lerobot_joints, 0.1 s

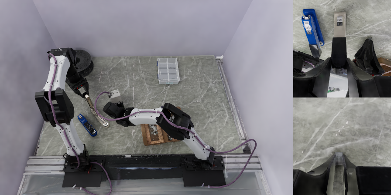R joints 65 130 89 -5 35 29, 304 158 24, 76 28 -59, 36 -93 2, 12. L joints 8 113 109 -90 3 -34, 328 318 163, -6 -6 -100, 66 -75 1, 27. Camera -177 12 962, 51 -2 -86, -2 -100 2
{"right_j1.pos": 65.3, "right_j2.pos": 130.1, "right_j3.pos": 88.8, "right_j4.pos": -4.9, "right_j5.pos": 35.0, "right_j6.pos": 29.0, "right_grip.pos": 14, "left_j1.pos": 7.5, "left_j2.pos": 113.1, "left_j3.pos": 108.9, "left_j4.pos": -89.9, "left_j5.pos": 2.7, "left_j6.pos": -34.3, "left_grip.pos": 31}

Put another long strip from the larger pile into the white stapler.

{"right_j1.pos": 65.5, "right_j2.pos": 126.9, "right_j3.pos": 93.6, "right_j4.pos": -13.4, "right_j5.pos": 34.6, "right_j6.pos": 29.0, "right_grip.pos": 0, "left_j1.pos": 7.5, "left_j2.pos": 113.2, "left_j3.pos": 108.8, "left_j4.pos": -88.4, "left_j5.pos": 0.9, "left_j6.pos": -34.9, "left_grip.pos": 18}
